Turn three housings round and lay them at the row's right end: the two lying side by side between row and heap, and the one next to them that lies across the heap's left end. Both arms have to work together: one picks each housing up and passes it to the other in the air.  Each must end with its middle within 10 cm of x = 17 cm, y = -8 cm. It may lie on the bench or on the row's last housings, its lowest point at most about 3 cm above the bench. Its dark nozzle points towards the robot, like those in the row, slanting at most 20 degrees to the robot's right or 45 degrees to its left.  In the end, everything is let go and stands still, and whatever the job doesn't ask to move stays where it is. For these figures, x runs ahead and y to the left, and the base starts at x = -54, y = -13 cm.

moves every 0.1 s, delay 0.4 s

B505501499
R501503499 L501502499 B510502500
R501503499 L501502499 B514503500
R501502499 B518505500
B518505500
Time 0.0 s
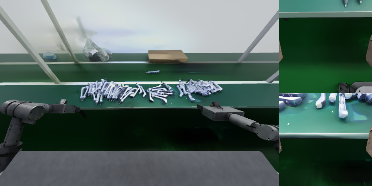C547 R605628345498561580600501502078e608606197 L387632341499585553600502500078e381621228 E500547

B519505500
B519505500
B519505500
B519505500
B518505500
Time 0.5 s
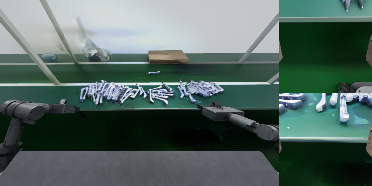C547 R608630343498561580600501502078e610609194 L390634339499585553600502499078e384624226 E500547

B518505500
B518505500
B518505500
B519505500
B519505500
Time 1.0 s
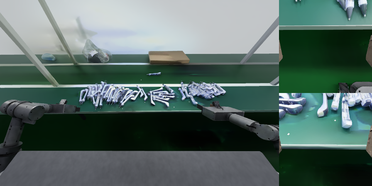C547 R607630345497561580600501502078e609608196 L389634340499585553600502500078e383624227 E500547

B519505500
B519505500
B518505500
B518505500
B518505500
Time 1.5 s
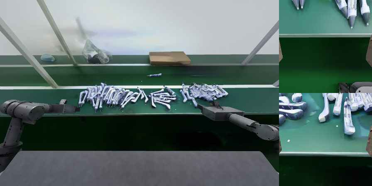C547 R610625342497561580600501503078e615604194 L393629336498585553600502501078e388619222 E500547

B518505500
B519505500
B519504500
B519504500
B518505500
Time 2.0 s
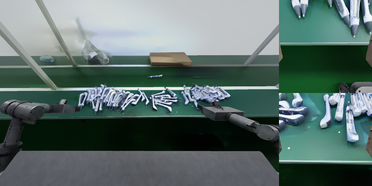C547 R610625341498561580600501502078e612604192 L393629338499585553600502499078e386619225 E500547

B518505500
B518505500
B518505500
B519505500
B519505500
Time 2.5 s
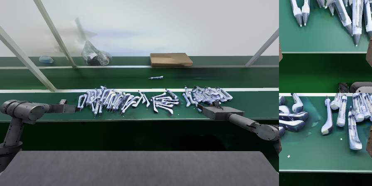C547 R607629344497561580600501503078e611607195 L390633338498585553600502500078e385622225 E500547

B519505500
B519505500
B518505500
B518505500
B518505500
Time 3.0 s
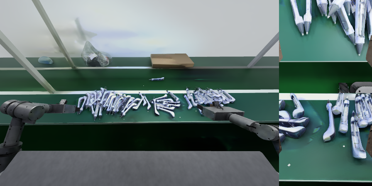C546 R606628346497561580600501503078e610607198 L388633340498585553600502501078e383622226 E500547

B518505500
B519505500
B519505500
B519505500
B519504500
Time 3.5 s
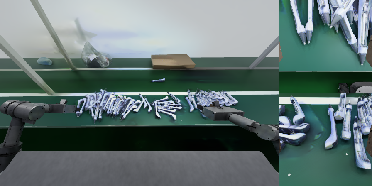C547 R605629344498561580600501502078e607608195 L388633340499585553600502499078e381623227 E500547

B518504500
B518504500
B518505500
B518505500
B519505500
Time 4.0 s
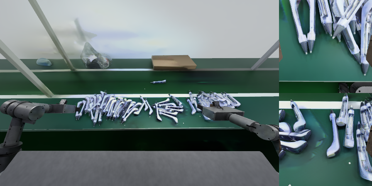C546 R608630345497561580600501503078e612609197 L391634340498585553600502500078e385624227 E500547

B519505500
B519505500
B519505499
B514504500
B509503500
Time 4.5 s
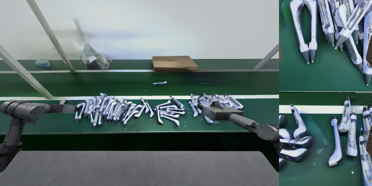C546 R611632342497561580600501503078e615610194 L394636337498585553600502500078e389626224 E500547

hold
hold
hold
hold
R497501501500500501500e500502502
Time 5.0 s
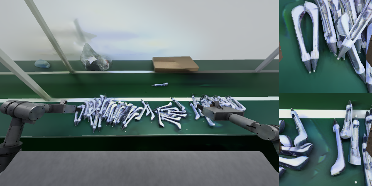C546 R607627345497561580600501502078e610606197 L389631341499585553600502500078e383621228 E500547

R486504505499499504500e501506508
R471507509497497508500e503512517
R457509513496496511500e503518525
R445510515495495512500e502520532
R433509515494493513500e502523540
R422507514492491514500e501524548
R417505510490490513500e500523555
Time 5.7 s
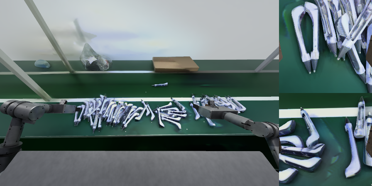C546 R598629348490562578599510505078e610609203 L389631341499585553600502500078e383621228 E500547

R413501507490489511500e498521561
R412501500489489508500e495517566
R416499495488489504500e492513571
R425497491488489499500e489507574
R433496490490490495500e486501576
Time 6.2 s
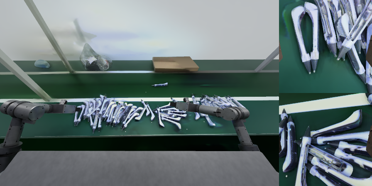C546 R559634354463568563592536515078e610621227 L389631341499585553600502500078e383621228 E500547

R446496490492493492500e485494571
R456496491494495489500e483488571
R467495495496498487500e481483568
R479493500498500486500e480478562
R486491504501502485500e479475557
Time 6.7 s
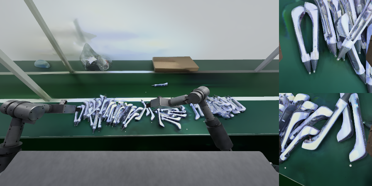C546 R519635349453580539588541522078e605625263 L389631341499585553600502500078e383621228 E500547

R493489507503504485500e480473550
R497487510505505487500e481473543
R500486511505505489500e484475535
R502487510505505491500e486479527
R502489508504504493500e490484519
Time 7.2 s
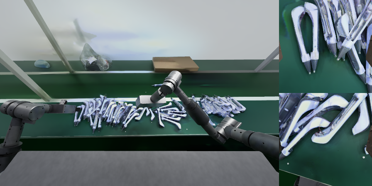C546 R506633347475591534596519519078e595615296 L389631341499585553600502500078e383621228 E500547

R501493505502502496500e494490511
R500497502e498497503
hold
hold
hold
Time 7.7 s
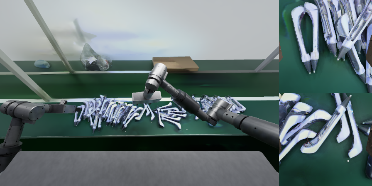C546 R506627351494591541599502512078e588605311 L389631341499585553600502500078e383621228 E500547

hold
R499504505500505501500e497502496
R498515516500516502500e487507488
R499530524499527503500e476512478
R503542522499533502500e470514471
R508548515500532499500e468512469
R509544506500526497500e473508473
R506529499499515497500e482504483
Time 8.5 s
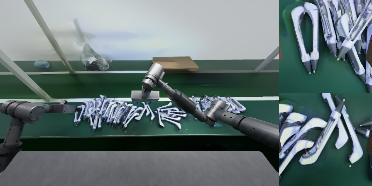C546 R507632357501591542600502494078e584606309 L389631341499585553600502500078e383621228 E500547

R501512498499505498500e492501492
R500502500
hold
hold
hold
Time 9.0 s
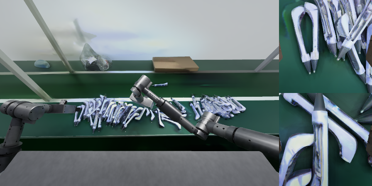C546 R511652362521591536587500451078e572610296 L389631341499585553600502500078e383621228 E500547

R497503497501500500460
R495507495501500501460
R495508494500500501474
R495508494500500500490
R494508494500500500495
R494508494
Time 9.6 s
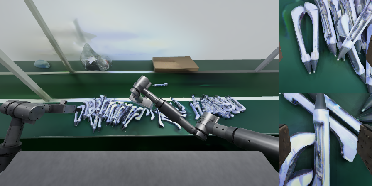C546 R510653362521590537587500450051e571611295 L389631341499585553600502500078e383621228 E500547

R495508495
R495509495
R497511497
R499512498
R500513499
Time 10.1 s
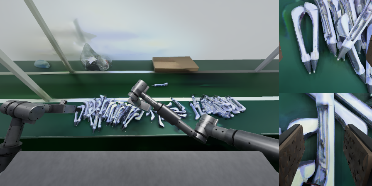C546 R507657359520591537587501450034e570612293 L389631341499585553600502500078e383621228 E500547

R500513500
R500514500
R500513500
R500508499
R500502499500500500480e502499504
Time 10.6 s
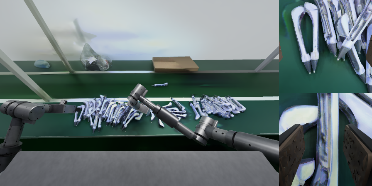C546 R505663358520591537587501450034e570613291 L389631341499585553600502500078e383621228 E500547

R500500500500500500480e502498505
R500500501500500500490
R500500500500500500490
R500500500500500500490
R500489500
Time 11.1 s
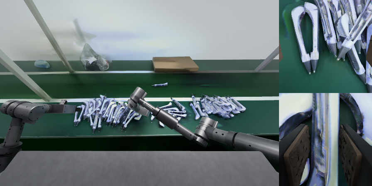C546 R505667357520591537587501451025e570613290 L389631341499585553600502500078e383621228 E500547

R500477500
R500474500
R500474501
R500485501
R500496500
hold
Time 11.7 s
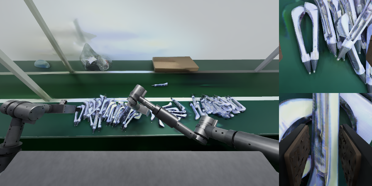C546 R505663357520591537587501450025e570612292 L389631341499585553600502500078e383621228 E500547

hold
R494500500
R488500499499500500490
R485499499
R485498499499499501490
R485498499
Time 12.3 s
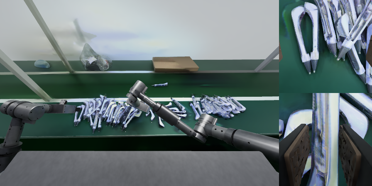C546 R505656357520591537587501450025e569611294 L389631341499585553600502500078e383621228 E500547

R485498499499499501490
R485499498
R491499499
R490499499499500500490
R487499499
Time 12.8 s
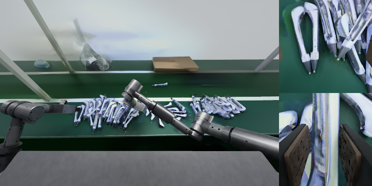C546 R498655357519591536587501451025e564608295 L389631341499585553600502500078e383621228 E500547

R486498499499500501490
R486498499498499501490
R486499499
R485498499
R485498499499500501490
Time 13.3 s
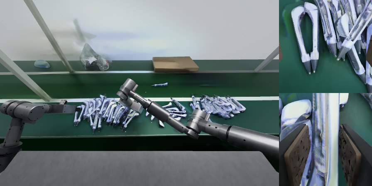C546 R492655357519592535587500451025e559605295 L389631341499585553600502500078e383621228 E500547

R490499499
R490500499
R487501499499499500490
R485501499
R485501499499500501490
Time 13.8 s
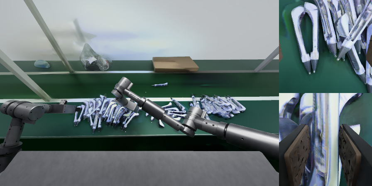C546 R485655356518593533588500452025e553600296 L389631341499585553600502500078e383621228 E500547

R486501498
R491505499
R496509500
R499511500
R500511499
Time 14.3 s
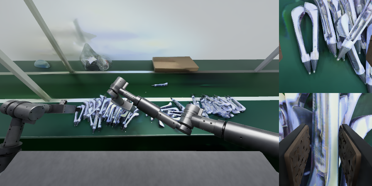C546 R478655356517594531588500452025e548597297 L389631341499585553600502500078e383621228 E500547

R502506499499500500514
R503501498499499500508
R502499498
R500499499
R500488500
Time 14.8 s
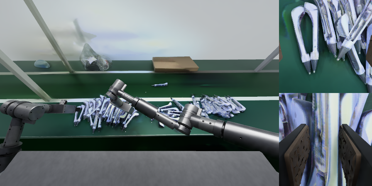C546 R477659356517594531587501452025e547596296 L389631341499585553600502500078e383621228 E500547

R500477500e498498499
R500473500500500500515e497497500
R500472499500500501515
R499484500
R500497501
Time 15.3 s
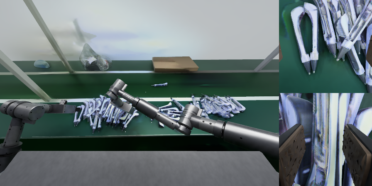C546 R477657355517594530588499453033e547596296 L389631341499585553600502500078e383621228 E500547

hold
hold
hold
R501500502e501500501
R504501509500496501500e507503504
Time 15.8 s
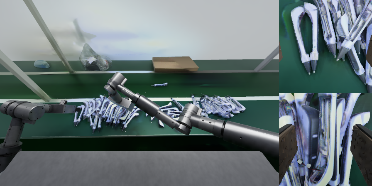C546 R477648354515594530588501453048e547595297 L389631341499585553600502500078e383621228 E500547

R509501518500491502500e516507508
R516503524499489503500e524511511
R521504529500486503500e532514513
R527504531501483503500e539516513
R531505529502481502500e544517510
R534506526503479501500e547517508
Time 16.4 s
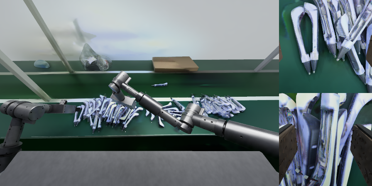C546 R480648360511595531592502461048e552597299 L389631341499585553600502500078e383621228 E500547

R537507522504478500500e550517505
R538508516505479499500e550515501
R536508510505481498500e547512499
R531507504504481498500e543510497
R526506500503484497500e536507495
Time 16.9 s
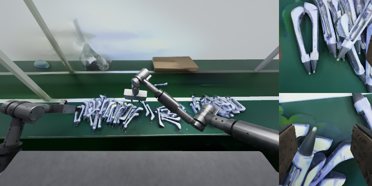C546 R494650374495593535600506498048e573605304 L389631341499585553600502500078e383621228 E500547

R519505498503489498500e526505496
R512503499502494499500e516503497
R505502500e506501499
hold
hold
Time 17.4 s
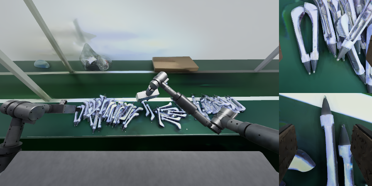C546 R509654378485591539595502532048e594611303 L389631341499585553600502500078e383621228 E500547

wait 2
R498503504500500500480
R495506508500500500480
R493507510500500500493
R494505508
R495505509
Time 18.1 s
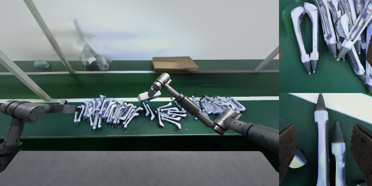C546 R511654378484590540593501536042e597611303 L389631341499585553600502500078e383621228 E500547

R494506510
R493506510
R494505508
R495507507
R495510507
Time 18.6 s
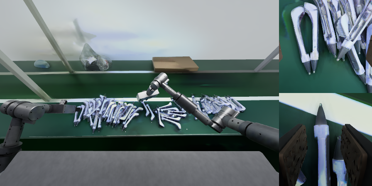C546 R509657383484590540594501535030e595610305 L389631341499585553600502500078e383621228 E500547

R497508505
R499508502
R500511500
R500512498
R500512497e496505492
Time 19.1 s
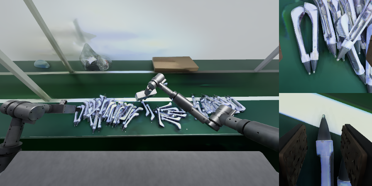C546 R506661387484590540594501535030e592609306 L389631341499585553600502500078e383621228 E500547

R501509494e498506491
R502506489
R506503489500501500505
R508501490500501500505
R509501494
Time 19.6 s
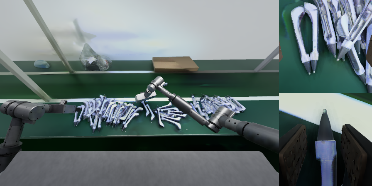C546 R506667386485590540593500536030e591610304 L389631341499585553600502500078e383621228 E500547

R508501497
R504499495500500500489
R500498492500500500489
R501498490
R504499489
